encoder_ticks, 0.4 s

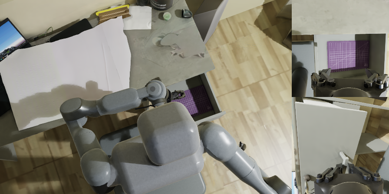R joints 46 -63 -143 88 95 -13 -51, 70 -296 -127, 82 39 -42, -38 -18 -91, 16. L joints 3 -81 55 -108 -150 -3 -79, 236 -197 50, -4 -36 -93, 0 -93 36, 89. Camera -51 59 1781, 20 -7 -98, -34 -94 0
2572,1327,419,3049,3123,1902,1471,16,2086,1126,2679,822,341,2017,1145,89

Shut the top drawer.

2572,1327,419,3049,3123,1902,1471,0,2074,1132,2687,815,332,2012,1154,88
